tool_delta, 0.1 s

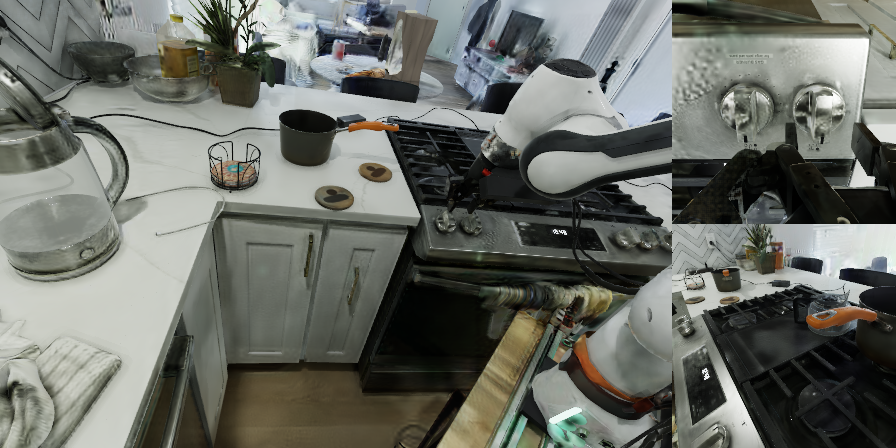R 354 400 614, -1 96 28, -100 0 -5, 42. Camera 472, 9 62 78, 99 -15 0

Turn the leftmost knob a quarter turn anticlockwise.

R500503533501502500500
